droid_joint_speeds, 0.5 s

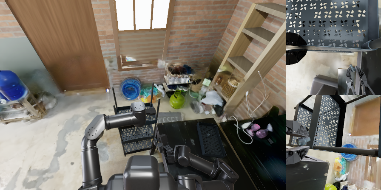R joints -21 -70 39 -145 -89 30 -49, 408 -144 857, 75 29 -59, 36 -93 0, 22. L joints -121 11 -96 -92 43 89 -69, 459 14 1021, 7 1 -100, -98 -17 -7, 4. Camera -91 13 1943, 69 -4 -73, -3 -100 2

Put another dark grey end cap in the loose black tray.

[0.40, 0.05, -0.82, 0.84, -0.16, 0.13, 0.02, 1.00, 0.00, 0.00, 0.00, 0.00, 0.00, 0.00, 0.00, 1.00]
